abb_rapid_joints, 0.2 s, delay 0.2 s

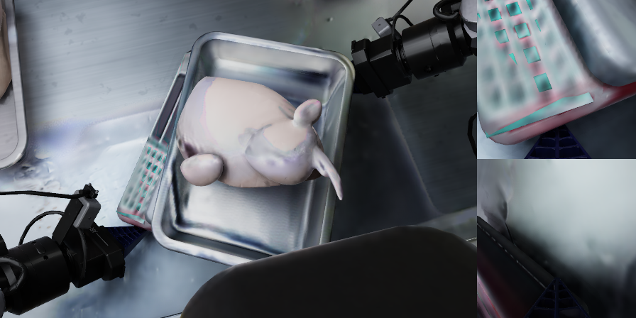R joints -48 -48 20 -43 -106 82 -76, 460 -231 29, 20 74 -65, -44 -53 -73, 0. L joints 8 36 5 -120 83 72 128, 281 145 26, 28 -77 -58, -77 -54 34, 0. Camera 140 15 767, 29 -7 -95, -23 -97 0
T_ROB_R: MoveAbsJ [-48.1,-47.7,20.3,-43.4,-105.9,82.2,-76.1], vmax, fine, tool0;
T_ROB_R: g_MoveTo 0.0;
T_ROB_L: MoveAbsJ [8.3,36.3,5.0,-119.7,82.9,72.2,128.0], vmax, fine, tool0;
T_ROB_L: g_MoveTo 0.0;

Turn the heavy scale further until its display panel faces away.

T_ROB_R: MoveAbsJ [-44.6,-48.6,19.3,-44.9,-108.7,85.4,-73.8], vmax, fine, tool0;
T_ROB_L: MoveAbsJ [3.5,36.6,4.6,-117.3,82.9,72.3,128.1], vmax, fine, tool0;
